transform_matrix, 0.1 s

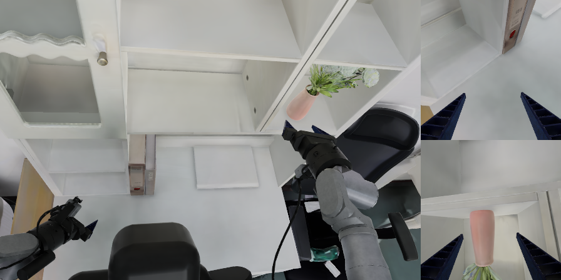R 434 -471 583, 84 -11 -53, 16 99 4, 87. L 330 183 145, 59 -49 -64, -65 -76 -1, 89. Camera 3 3 1257, 48 -24 -84, -12 -97 21
right matrix: -0.517 0.161 0.841 0.434 0.123 0.986 -0.114 -0.471 -0.847 0.044 -0.529 0.583; gripper: 0.087
left matrix: 0.488 -0.646 0.587 0.330 -0.420 -0.764 -0.490 0.183 0.765 -0.008 -0.644 0.145; gripper: 0.089

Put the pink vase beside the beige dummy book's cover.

right matrix: -0.490 0.231 0.841 0.455 0.116 0.973 -0.199 -0.484 -0.864 0.000 -0.503 0.608; gripper: 0.088
left matrix: 0.488 -0.646 0.588 0.330 -0.421 -0.764 -0.490 0.182 0.765 -0.008 -0.644 0.145
